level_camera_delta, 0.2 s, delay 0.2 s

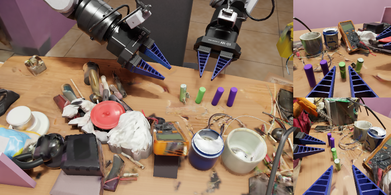R 40 397 408, 83 39 -40, -44 0 -90, 40. L 154 428 422, -40 15 -91, -92 0 40, 28. Camera 501, -1 78 63, 100 1 0

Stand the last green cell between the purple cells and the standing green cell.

R500500500500500500501 L504482514500500500501
